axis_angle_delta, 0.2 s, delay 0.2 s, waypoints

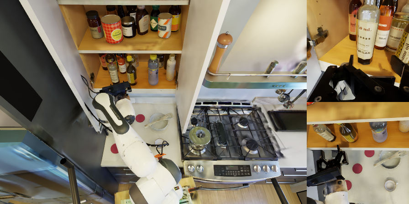R 635 156 626, 96 15 -22, 16 -99 2, 78. Camera -122 61 1407, 59 -11 -80, -18 -98 0

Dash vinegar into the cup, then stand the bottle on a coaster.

position: 2.0 0.9 1.1; rotation: 0.76 0.13 0.64 1.1; gripper: 7.8
